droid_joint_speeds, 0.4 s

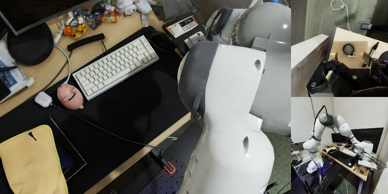R joints -55 31 -13 -114 15 145 -89, 227 -562 43, 2 1 -100, -17 99 1, 74. Camera 125 12 936, 25 -25 -93, -71 -71 0

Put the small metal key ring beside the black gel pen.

[0.15, -0.56, -0.06, -0.22, -0.25, -0.30, 0.26, 0.00]
